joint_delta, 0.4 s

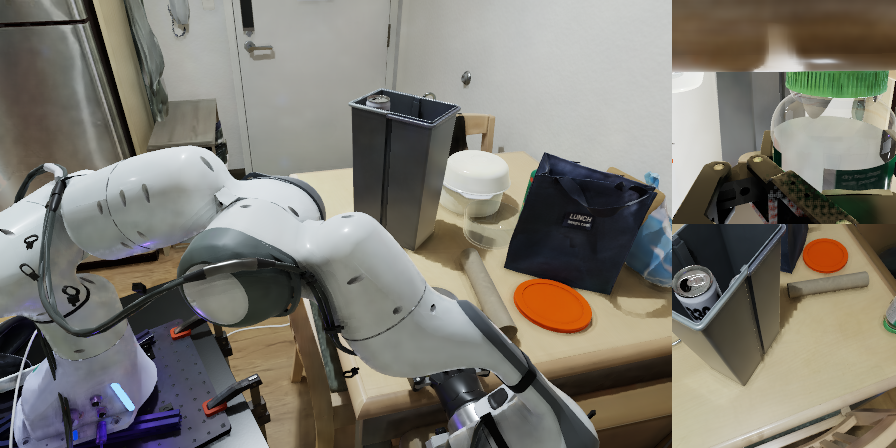R joints -47 66 -8 -77 69 67 -150, 518 -247 63, 34 94 0, -94 34 0, 78. Camera 71 -614 683, 45 69 -56, 84 -54 0

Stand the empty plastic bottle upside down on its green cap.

R500500500500500500500510
